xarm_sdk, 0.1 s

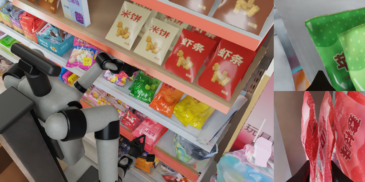R 335 -169 82, 99 14 -5, -5 -1 -100, 21. L 522 7 348, 74 -26 -62, -29 -95 6, 0. Camera -287 -585 1365, 51 38 -77, 60 -80 0
right.set_servo_cartesian([335.3, -168.8, 82.1, -92.9, -0.1, -81.9])
right.set_gripper_position(202)
left.set_servo_cartesian([522.1, 7.0, 347.9, 174.7, -51.1, -12.9])
left.set_gripper_position(0)

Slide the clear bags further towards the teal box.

right.set_servo_cartesian([335.3, -168.7, 81.8, -93.0, -0.1, -81.9])
right.set_gripper_position(0)
left.set_servo_cartesian([538.9, 6.9, 335.8, 175.0, -48.3, -11.2])
